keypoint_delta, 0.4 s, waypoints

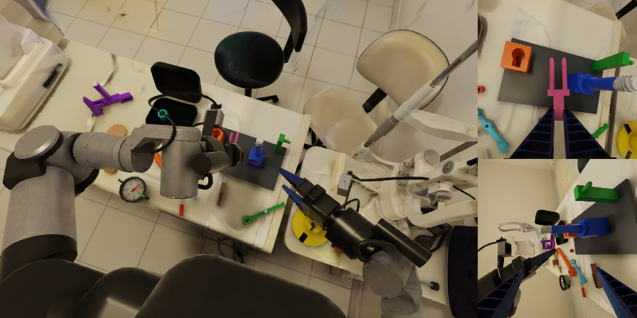R 116 609 158, -59 31 75, 26 95 -19, 102. L -26 646 245, 27 87 42, 96 -24 -14, 14. Camera 786, 0 94 33, 100 0 0

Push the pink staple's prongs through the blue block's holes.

R499502498494500499507507502 L495569420473491534500476538
